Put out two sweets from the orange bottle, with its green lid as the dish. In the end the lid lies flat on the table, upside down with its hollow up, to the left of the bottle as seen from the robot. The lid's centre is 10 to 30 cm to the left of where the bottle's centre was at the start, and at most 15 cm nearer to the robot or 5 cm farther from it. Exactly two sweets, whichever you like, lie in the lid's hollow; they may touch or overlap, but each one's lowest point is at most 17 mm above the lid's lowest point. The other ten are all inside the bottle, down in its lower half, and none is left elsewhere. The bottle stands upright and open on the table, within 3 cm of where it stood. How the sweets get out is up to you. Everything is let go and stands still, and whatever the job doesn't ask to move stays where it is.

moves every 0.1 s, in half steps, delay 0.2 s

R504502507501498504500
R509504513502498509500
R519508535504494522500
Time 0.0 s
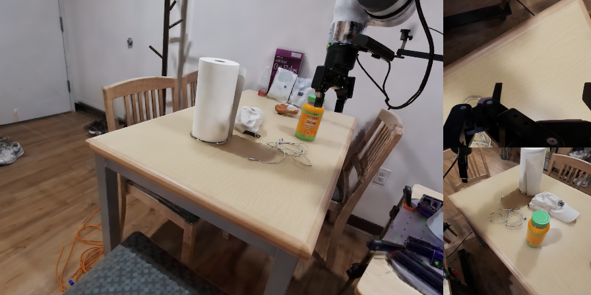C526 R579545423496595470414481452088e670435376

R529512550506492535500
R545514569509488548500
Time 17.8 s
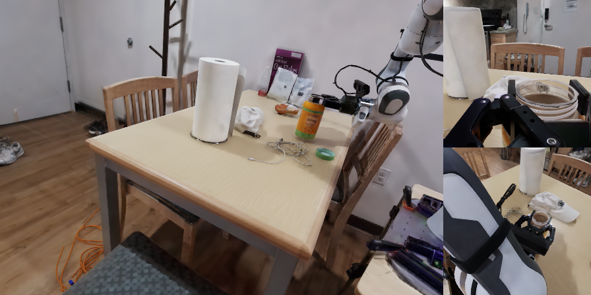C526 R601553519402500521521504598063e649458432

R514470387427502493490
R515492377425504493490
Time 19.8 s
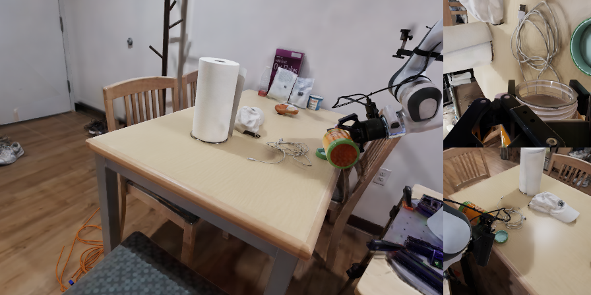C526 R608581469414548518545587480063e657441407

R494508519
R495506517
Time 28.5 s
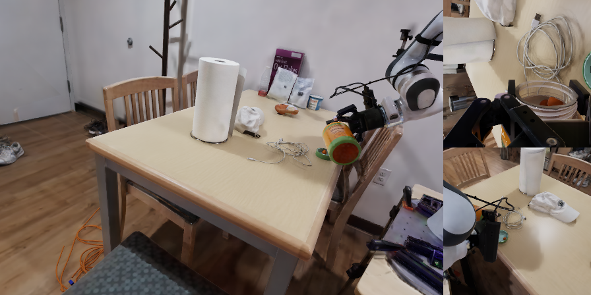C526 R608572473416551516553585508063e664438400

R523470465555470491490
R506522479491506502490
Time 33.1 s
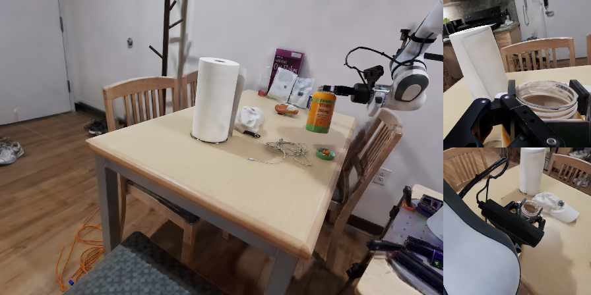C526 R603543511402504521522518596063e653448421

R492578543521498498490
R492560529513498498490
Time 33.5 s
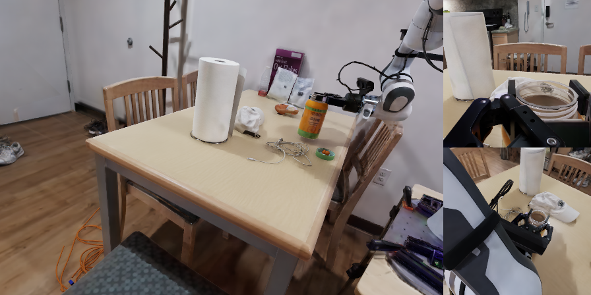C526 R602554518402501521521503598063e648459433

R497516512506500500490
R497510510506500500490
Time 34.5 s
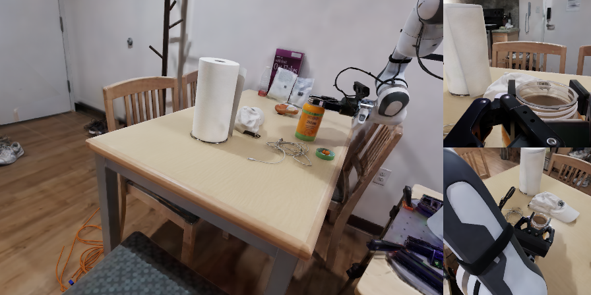C526 R601557520402499520520501598063e647462436

R502508501
R502510501
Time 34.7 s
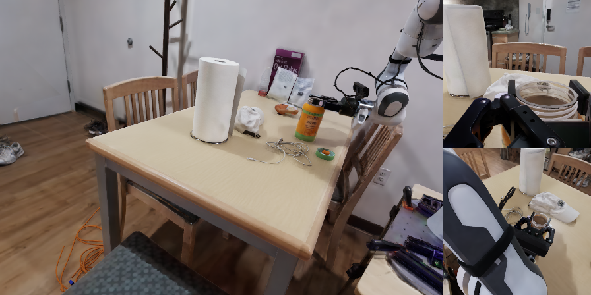C526 R601557520402499520520501598063e647463437

R502510501
R502508501499500496526
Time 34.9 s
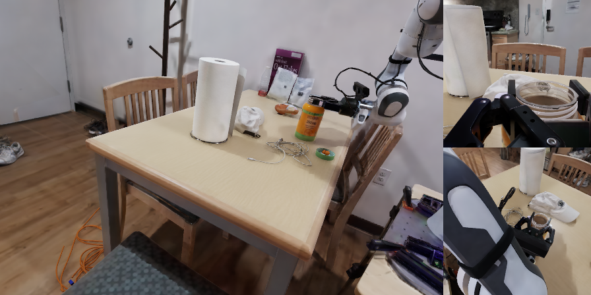C526 R601557520402498520520500598063e647463437

R502506501499500496526
R511506497499500496526
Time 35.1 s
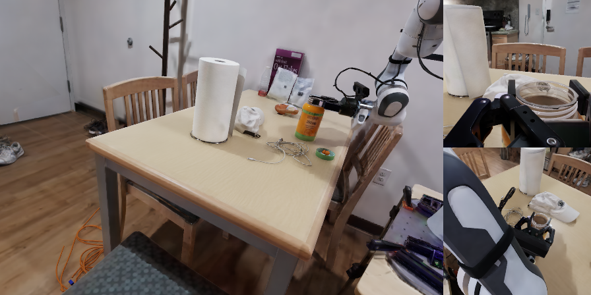C526 R601557520402498520520500598063e647463437

R519498493500498500518
R543490488499498502509
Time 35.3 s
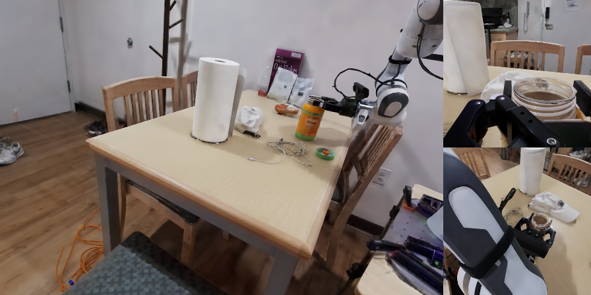C526 R602558520402500521521500598075e647463437

R567484486
R597480489
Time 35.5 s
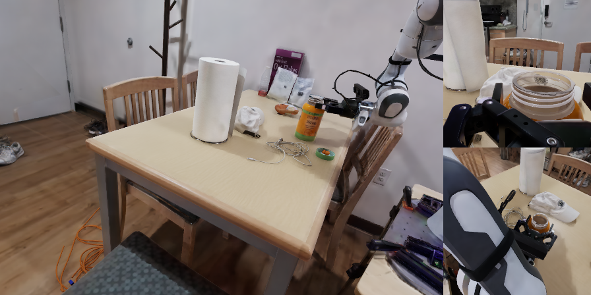C526 R604560520402502522521499598089e648463438

R617476492
R613476499498496506500
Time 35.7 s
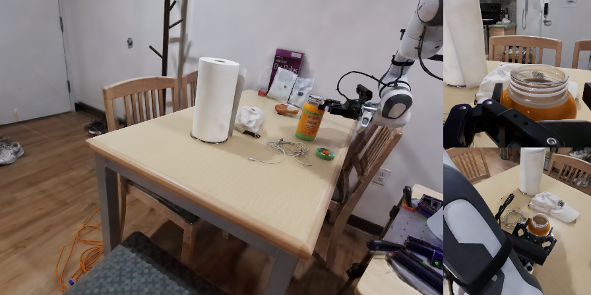C526 R608560520402502522522499598089e649463438

R600476506498496506500
R565478506498494506500
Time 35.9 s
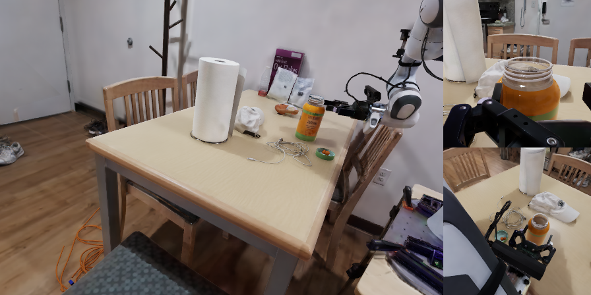C526 R617560521403503523523499597089e653464439

R537480502498492506500
R509480496498490506500
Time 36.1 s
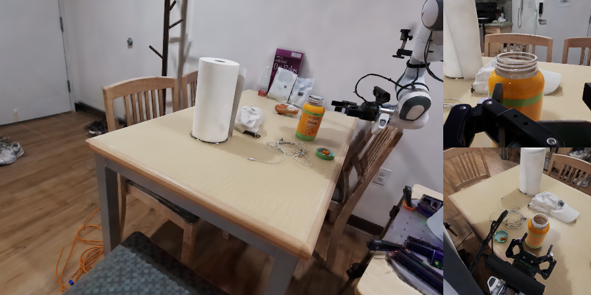C526 R627560522403503524524498597089e656465441

R498478493496492507500
R495476490496492507500
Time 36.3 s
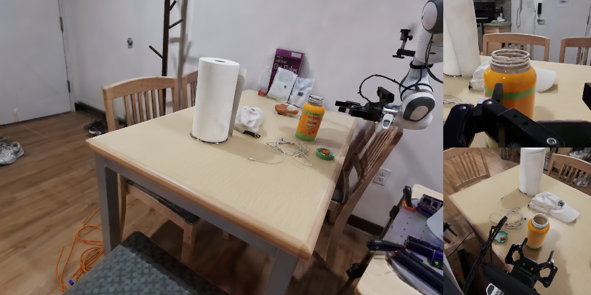C526 R629560523403503524524498597089e657466442

R495474490496492507500
R495474488496494507500
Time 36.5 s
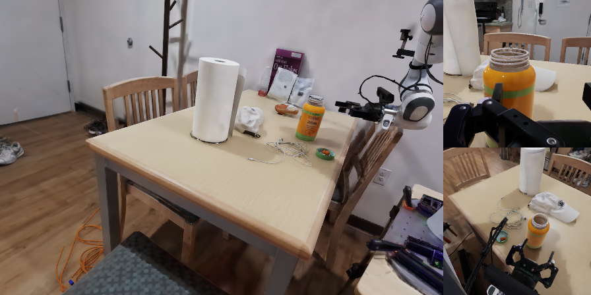C526 R629561523403503523523498597089e657467443

R495474488496494507500
R498478491494496505500
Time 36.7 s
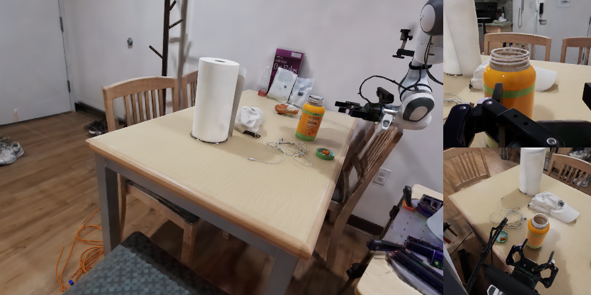C526 R629560523403502522522498597089e657467443

R499484496495496503500
R499488498
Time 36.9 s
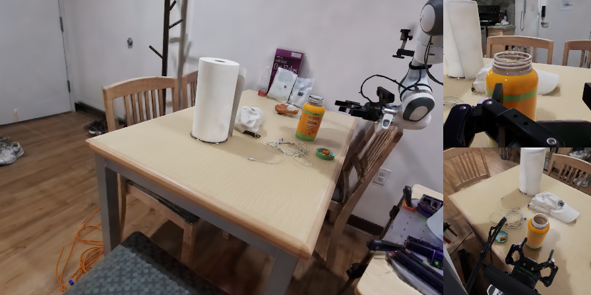C526 R629559522402500521521499598089e657467443

R496494499
R496498499
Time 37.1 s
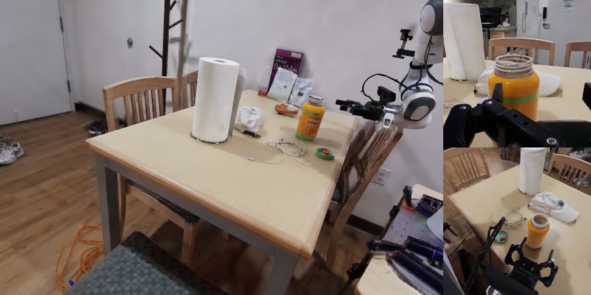C526 R629558522402500520520500598089e657467443

R496498499
hold
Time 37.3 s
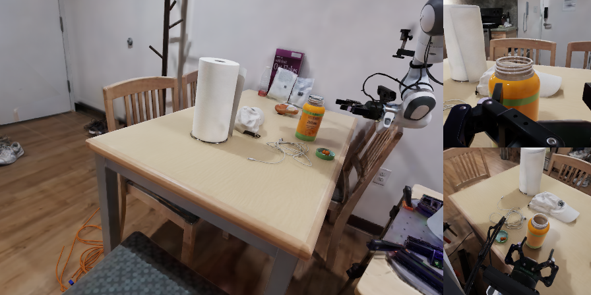C526 R629557522402500520520501598089e657467443

hold
hold
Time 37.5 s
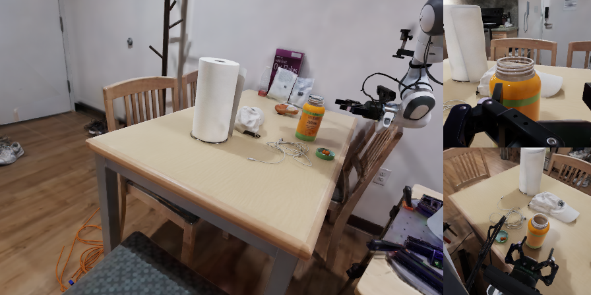C526 R628557522402500519519501598089e657467443

hold
hold
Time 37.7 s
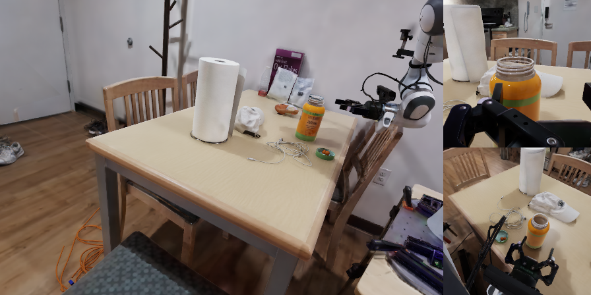C526 R628557522402500519519501598089e657467443

hold
hold
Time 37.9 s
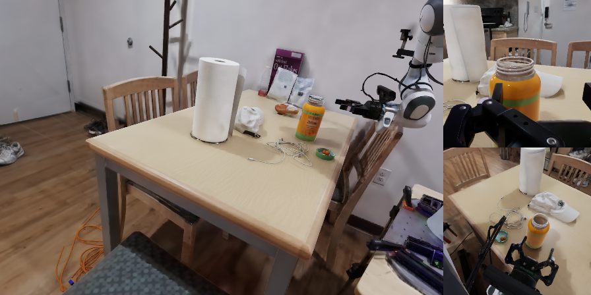C526 R629557522402500520520501598089e657467443

hold
hold
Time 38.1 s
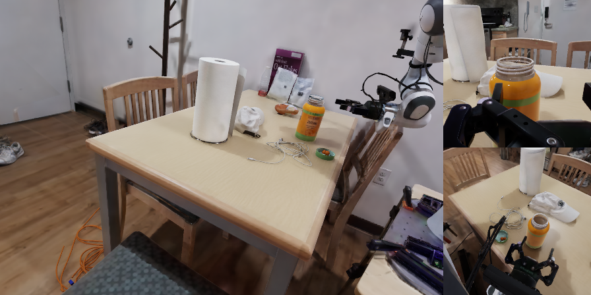C526 R629557522402500520520501598089e657467443

hold
hold
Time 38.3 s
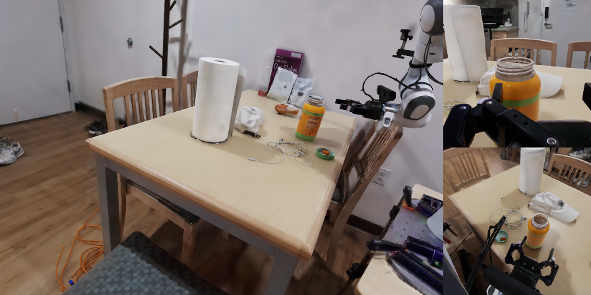C526 R629557522402500520520500598089e657467443

hold
hold
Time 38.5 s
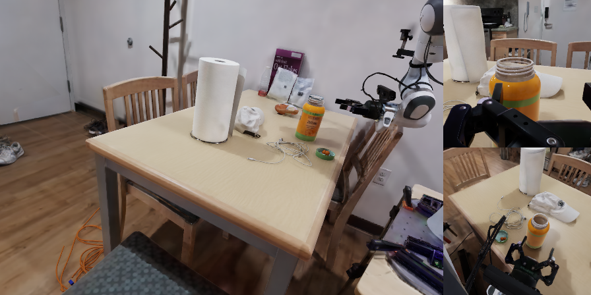C526 R629557522402500520520500598089e657466443

hold
hold
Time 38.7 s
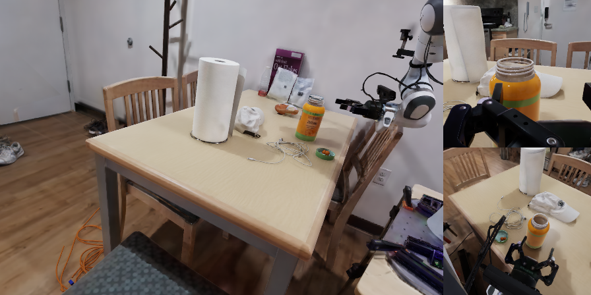C526 R629557522402500520520501598089e657466443

done
